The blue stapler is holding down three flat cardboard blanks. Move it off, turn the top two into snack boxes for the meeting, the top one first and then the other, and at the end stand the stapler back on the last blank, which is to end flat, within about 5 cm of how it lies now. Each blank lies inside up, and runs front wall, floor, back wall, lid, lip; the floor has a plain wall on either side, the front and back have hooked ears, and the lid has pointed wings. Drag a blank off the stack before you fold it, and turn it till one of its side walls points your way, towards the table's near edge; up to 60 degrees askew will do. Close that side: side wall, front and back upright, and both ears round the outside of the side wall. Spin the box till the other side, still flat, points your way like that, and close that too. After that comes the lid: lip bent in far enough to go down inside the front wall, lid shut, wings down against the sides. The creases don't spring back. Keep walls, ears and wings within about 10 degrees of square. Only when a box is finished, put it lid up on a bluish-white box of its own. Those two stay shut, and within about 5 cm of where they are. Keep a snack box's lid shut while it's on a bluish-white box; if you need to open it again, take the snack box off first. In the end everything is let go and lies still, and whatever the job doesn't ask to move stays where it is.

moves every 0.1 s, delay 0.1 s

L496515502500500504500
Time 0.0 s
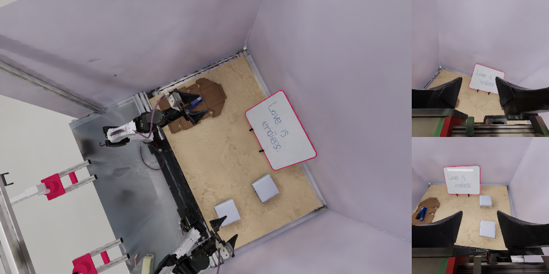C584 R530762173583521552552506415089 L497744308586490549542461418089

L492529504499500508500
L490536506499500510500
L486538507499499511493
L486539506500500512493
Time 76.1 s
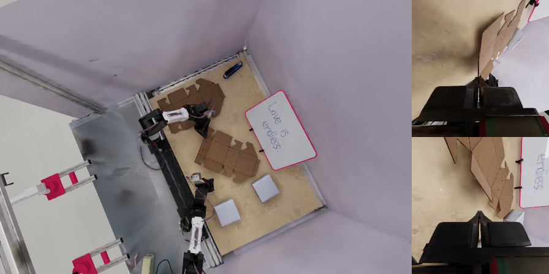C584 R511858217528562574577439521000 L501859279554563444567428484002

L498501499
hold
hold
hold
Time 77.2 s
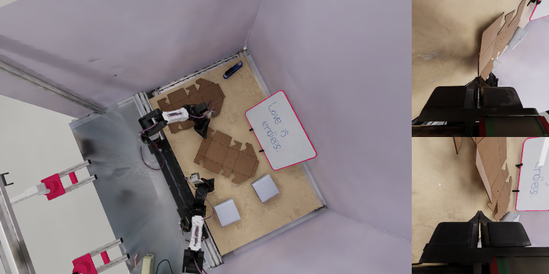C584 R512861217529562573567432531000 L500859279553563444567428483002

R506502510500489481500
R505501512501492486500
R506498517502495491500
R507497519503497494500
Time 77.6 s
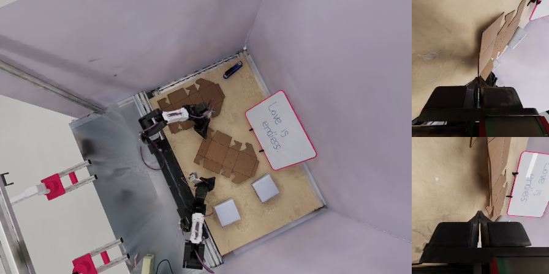C584 R513863219530560574553425539000 L500859279553563444567428483002

R510494525503498495500
R513489533505498496500
R515482537505498497500
R515479536505498497500
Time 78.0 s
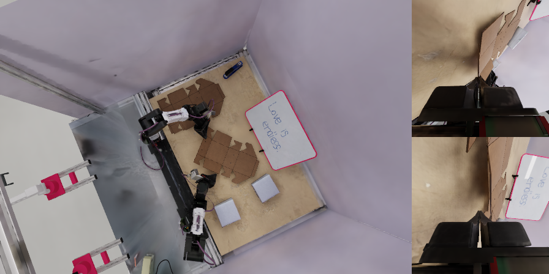C584 R515865223530561573551425541000 L500859279553563444567428483002

R515478535505498497500
R514482533504497497500
R513489529502497497500
R512491526502497497500
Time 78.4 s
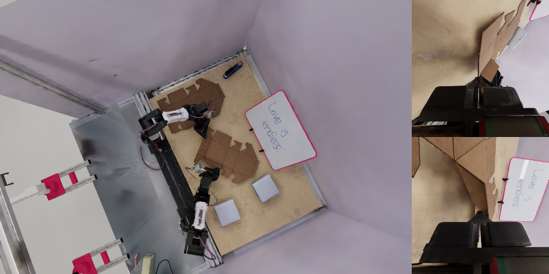C584 R521859235532556576551422536000 L500859279553563444567428483002

R508493519502497497500
R505493513502498497500
R502493508502498497500
R501493506502498497500
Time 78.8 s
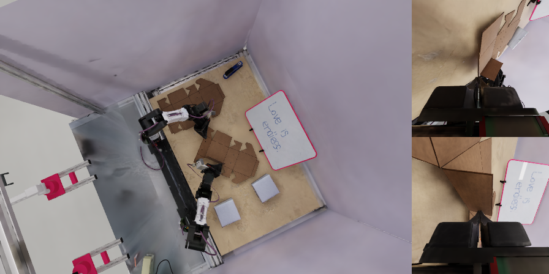C584 R523858240532556577550422536000 L501859279553563444567428483002

R501494505502498497500
R501494504502498498500
R501496489502498498500
R501499474502499498500
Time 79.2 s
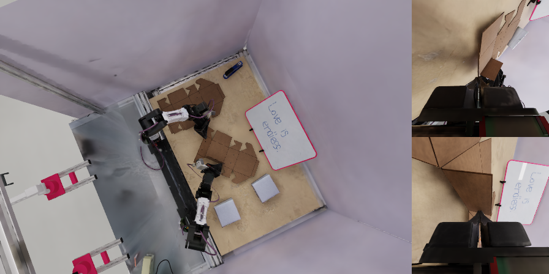C584 R523858240532556577550421537000 L501859279553563444567428483002

R501500473
R501500466502499498500
R502500466503498498500
R502503462502498498500
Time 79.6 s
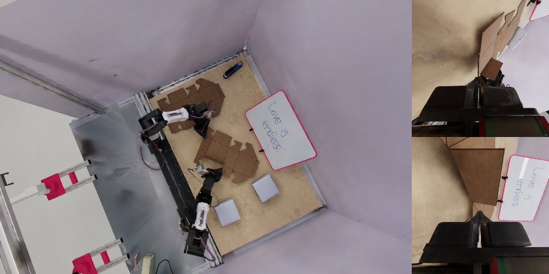C584 R524860231532556577550421536000 L501859279553563444567428483002

R505509462501498499500
R507513467500497499500
R510521469497497500500
R510526471495496501500
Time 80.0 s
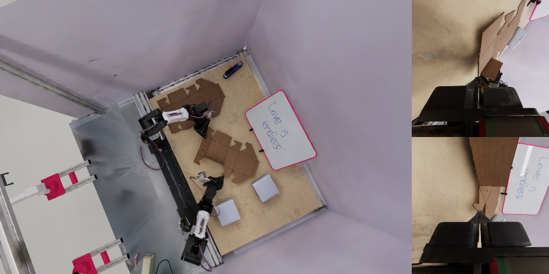C584 R527863219533557576551422536000 L501859279553563444567428483002

R508520483497495500500
R505517492499495500500
R501512501500495499500
R500507506501495499500
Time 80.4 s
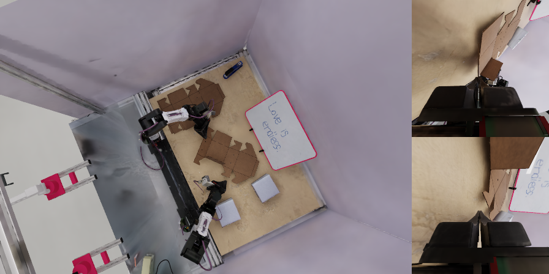C584 R531869213532560573552424539000 L501859279553563444567428483002

R502502513501496498500
R506499518502497498500
R509496525502498498500
R510493529503498498500
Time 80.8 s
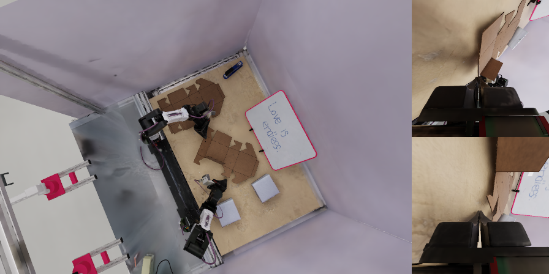C584 R532873214530562572552426542000 L500859279553563444567428483002

R508484526504498497500
R506477520505499497500
R504471517504499497500
R503468516503499498500
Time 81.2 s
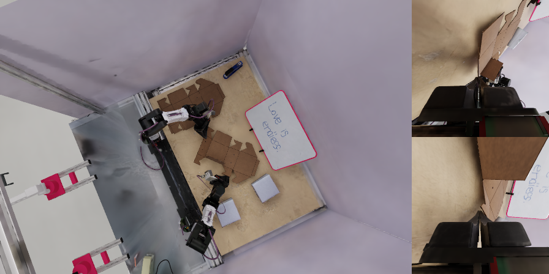C584 R536869222531559575551423539000 L501859279554563444567428483002

R502470515
R500477513
R497490506
R495498502
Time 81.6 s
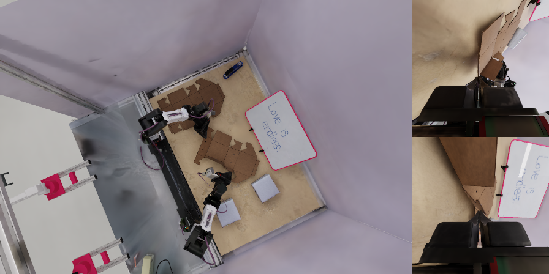C584 R538860227532555577549421536000 L501859279554563444567428483002

R495500499
R495499500
R496497500
R496497501
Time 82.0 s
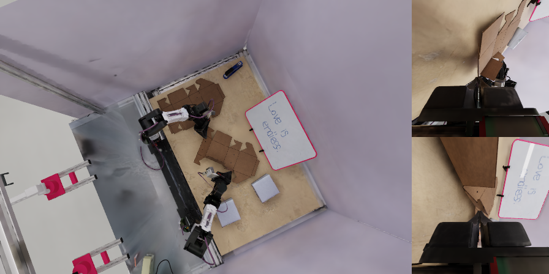C584 R538861228531557576550422538000 L501859279554563444567428483002

R497496501
R498496501
R500498500
hold
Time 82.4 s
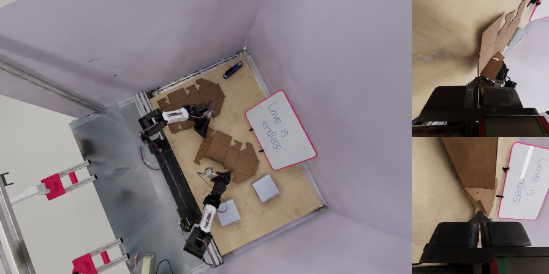C584 R537860228530557576549422539000 L501859279554563444567428483002

hold
hold
R500489494501503507500
R499478488502505514500
R500471486503508520500
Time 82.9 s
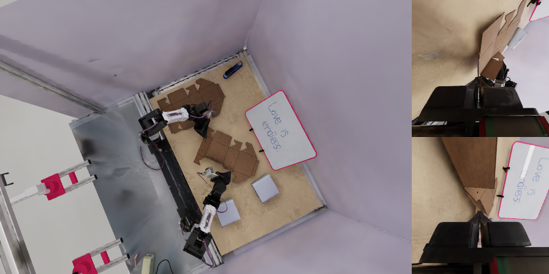C584 R537859227530558576551423538000 L501859279553563444567428483002

R500472487503510524500
R498488490499511528500 L499501499501500499498
R495503492496510531500 L498502498503499498498
R496507496495511532500 L498504498505499496498
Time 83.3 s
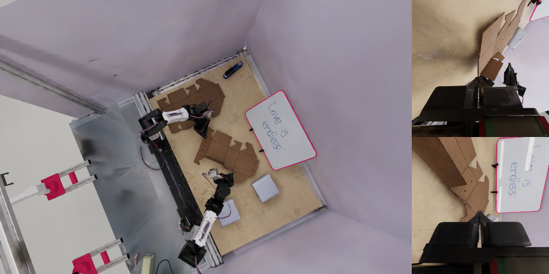C584 R539845226529556577566429526000 L500859279553563444568428483002

R498508500495512532500 L500502498507499494498
R500510503495512532500 L504499501509498492498
R500511504496513531500 L506498504510497491498
R500513505496513531500 L508497506510496492498
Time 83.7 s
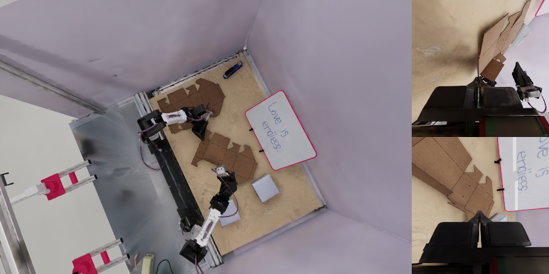C584 R541842228524562574582446519000 L497861276553563443567428482002

R499514506497514530500 L509497508508496493498
R499515508497514530500 L511496509507496495498
R500516509497515530500 L511496509506496496498
R501517511497515530500 L510496508505496497498
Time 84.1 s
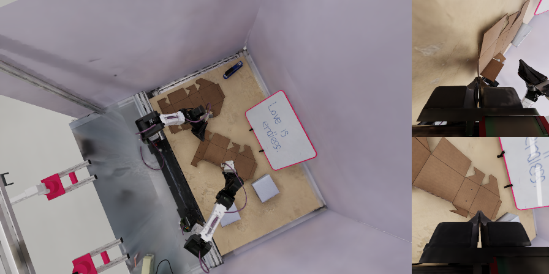C584 R543842232518568571594467508000 L497862275555563446564426478002

R501517513498516530500 L509496508505496497498
R501519514498516530500 L508496507504497497498
R501519516498516530500 L506497505503498498498
R502520518498515528500 L503498503
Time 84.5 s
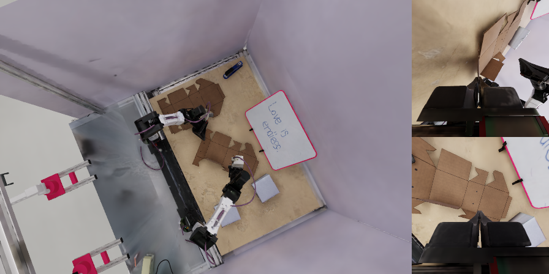C584 R545844238511573567599493491000 L499861277558564450563426477002

R503520520498514527500
R503524522499513526500
R505526525499512524500
R506532527500510522500
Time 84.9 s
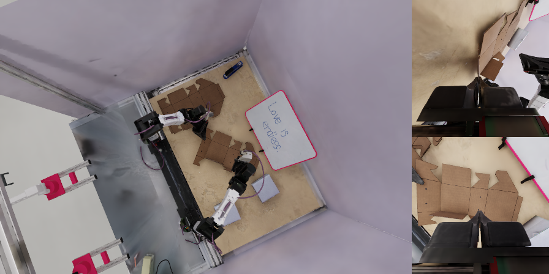C584 R547848246505575566596514478000 L499861277559564451563425477002

R507536529500508520500
R506534526500507517500
R507535527501505515500
R507534528502504513500
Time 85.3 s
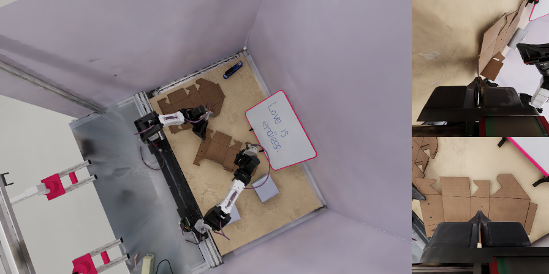C584 R550857255498576565591529469000 L499861277559564451563425477002

R506527523502503510500
R505525519502502507500
R504523514502500505500
R504520512503500503500
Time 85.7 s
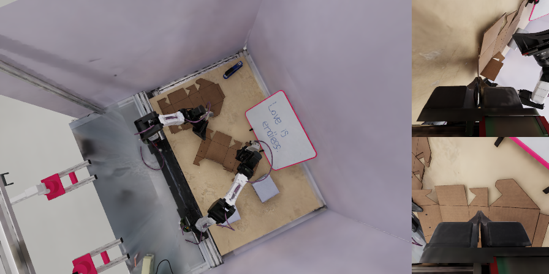C584 R552864261496576565587535464000 L499861277559564451563425477002

R503521511503499502500
R500522506502499502500
R499523505501498502500
R498523503501498502500
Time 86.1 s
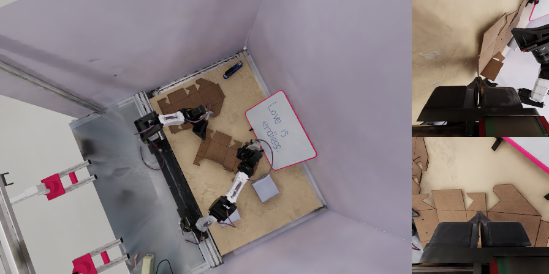C584 R554868263496575566586536464000 L499861278558565451563426477002

R497524501501498503500
R496521500500498503500 L503490499
R495519499500498503500 L506479498501500502498
R494518498500498503500 L511468496501500503498
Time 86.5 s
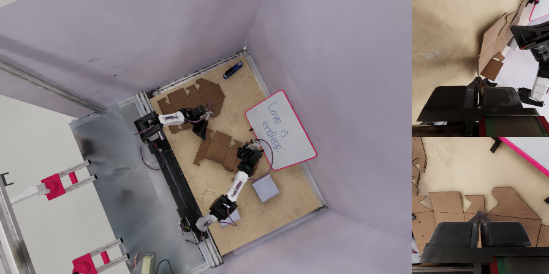C584 R555869264497574567586535464000 L499860278558565451563426477002

R494518498499498504500 L513461494502500504498
R493518497499498504500 L515463492501499505498
R493518497499498504500 L515468490500498508498
R494516497499498504500 L518473489499498509498
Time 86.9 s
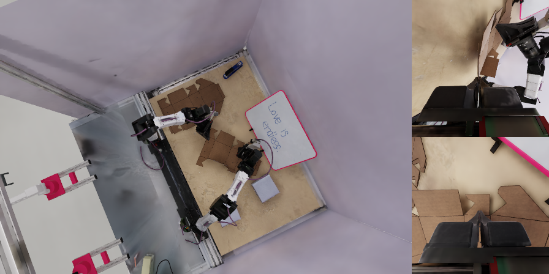C584 R555870265497574567587536465000 L505847276558566452563427474002

R495514496499499503500 L522475488500499508498
R496512496498499503500 L528480487501500507498
R498512495497500502500 L530487487501500507498
R499511494496501501500 L531493486501500507498
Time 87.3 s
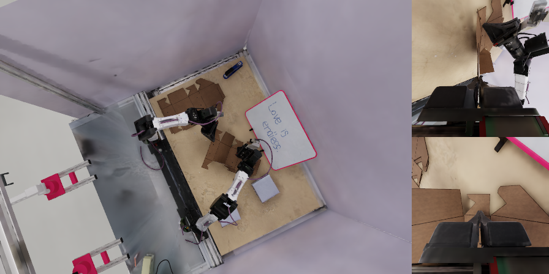C584 R553871265494572569587538467000 L512837273556569453566430475002

R499510494496501501500 L530495486501500506498
R500508494496501501500 L521499490500500505498
R500508494496501500500 L520502491500500504498
R500508494496501500500 L518504491500500504498
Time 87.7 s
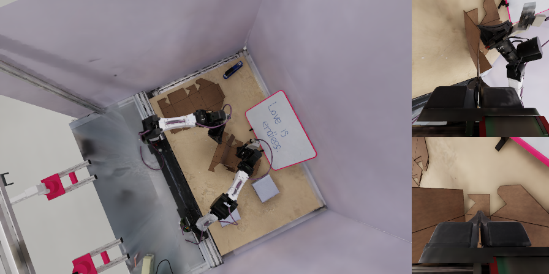C584 R553872265493572569586539468000 L522833270552573455570434474002

R500507494496501500500 L518504492500501503498
R500507494496501500500 L518504492500501503498
R500506494497501500500 L515505493
R499506494497501500500 L514504493
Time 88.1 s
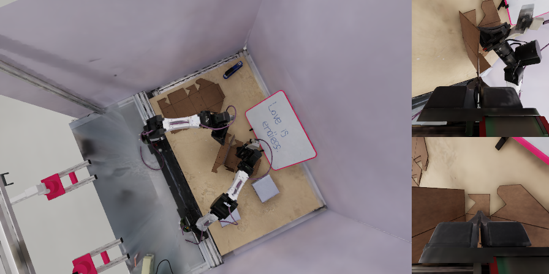C584 R553872265493572569586539468000 L526833268549575456572436473002

R500506494497501500500 L513505493
R499505494497501500500 L512505494499501501498
R500505495497501500500 L513504493
R500505495497501500500 L514503493499501501498
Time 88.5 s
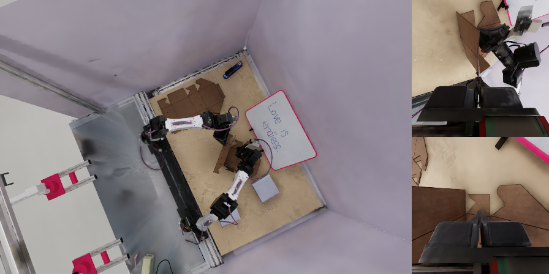C584 R553872265493572569586539468000 L529833267548576456573438473002

R500505495497501500500 L514503493
R500505495497501500500 L511504494
R500505495497501500500 L508504495
R500505495497501500500 L506504496
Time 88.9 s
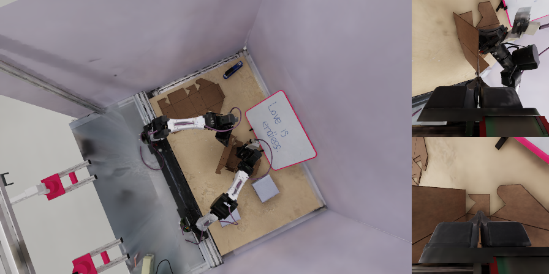C584 R553872265493572569586539468000 L531833266547577457574439473001

R500505495497501500500 L506504496
R500505495497501500500 L506504496
R500504495 L505503497
R499504495 L504502497
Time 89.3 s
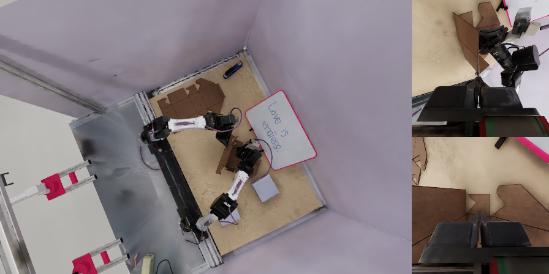C584 R553872265493573568586539468000 L532834266547577456574439472002

R499504495 L502502498
R499504495 L501502499
R499504495 L500501499
R499504495
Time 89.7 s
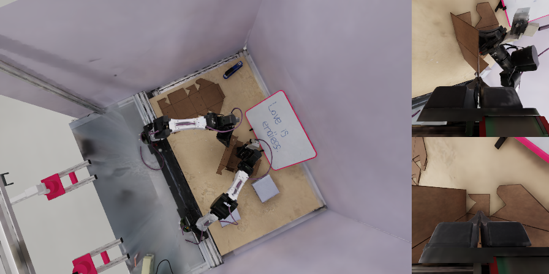C584 R553872265493573568586539468000 L533834266548576456573438473002

R499504495
R499504495
R499504495
R499504495
R499504495
R499504495
R499504496
R499504495
R499504495
R499504495
R499504495
R499504495
R499504496 L499501499
R499504495
R501495492497500501500 L499501500
R503486489497499501500 L499502501499500499498
R504475484496499501500 L495503503498500496498
R503463481495498500500 L492505505497500493498
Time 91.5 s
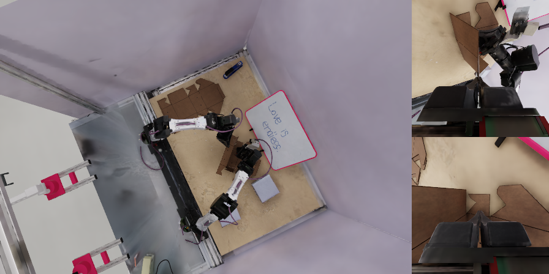C584 R553872264492574567586539467000 L533834265548575454573437473002

R504451477495498498500 L485507509496499489498
R504440474495498495500 L480509514497497487498
R507432477497499493500 L480509518499495487498
R509422480499500490500 L481510519501495490499
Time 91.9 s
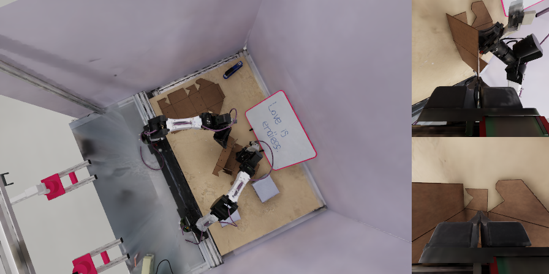C584 R551872255489583555584537461000 L528835264555564446563426476002

R511426493505500489500 L490508516502495494499
R509424492505500488500 L489509516503495495499
R508429494505500488500 L489509516503495497499
R504429491503504487500 L483511518505494500499
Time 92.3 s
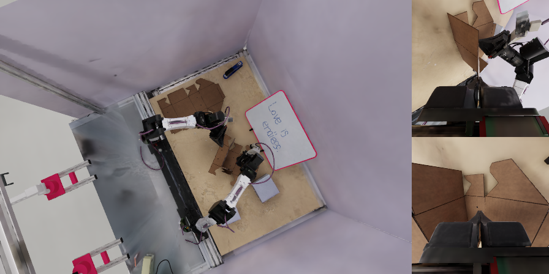C584 R551863247492588547585531457000 L524836266560557444556420479002

R502426490503507486500 L480511519506494505499
R496424490504513485500 L478512519508494509498
R491425489505518484500 L476514520509495512499
R484433491505522485500 L474516521511495516498
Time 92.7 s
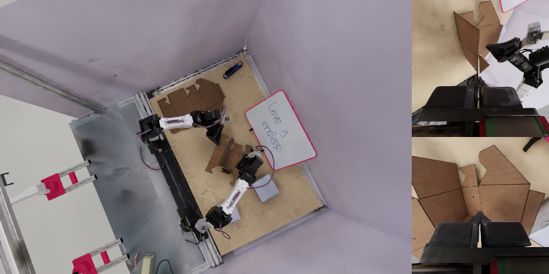C584 R551853241504591541584520449000 L519837268560557444557420479002

R484439493506525485500 L472518521513495520498
R489447497508526486500 L474520521515495524498
R494453498509527487500 L476521522516495526498
R499458502511525489500 L480525521517495527498
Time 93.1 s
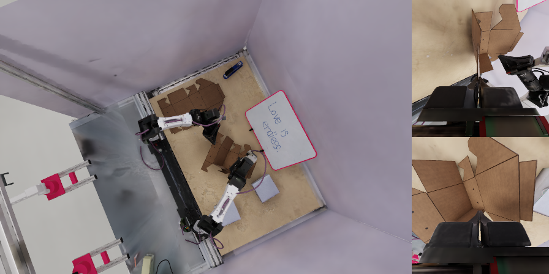C584 R545845236518592535576509435000 L514840269552566446565428476002

R502461506513522490500 L483530519518496529498
R504464508515519491500 L484536517519496531498
R504464510517517492500 L486537516520497532498
R505463513519515492500 L486536514520498531498
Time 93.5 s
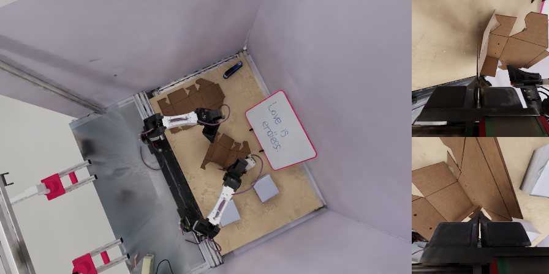C584 R542844232530592526560503420000 L511845272534582453581449470002

R506461516520514491500 L486534515519497531498
R506461518521513492500 L487531515518497528498
R506461518522512492500 L487529515518496526498
R506461518523512492500 L489526515517496523498
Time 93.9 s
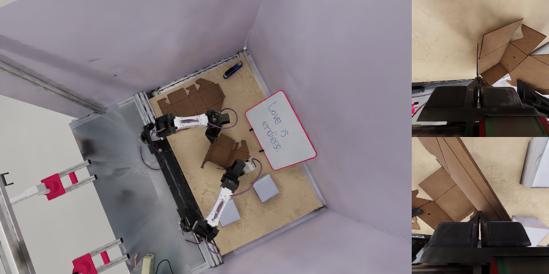C584 R542844232535590525550505414000 L511854272512591461589473463002

R505461517523512492500 L491523514516496521498
R505460519524512492514 L491516515514496517498
R504460520524512492506 L491510515513496513498
R490462521525513491518 L490505515511497509498
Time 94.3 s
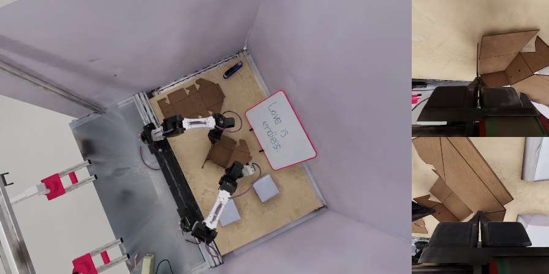C584 R541845231539588527541510409005 L511861271499594466591487462002

R477463521526514491510 L490502515511497507498
R465464522527513492527 L491501514510497506498
R463462525527513492517 L491501513510497506498
R466462525527514493512 L492501513509497506498
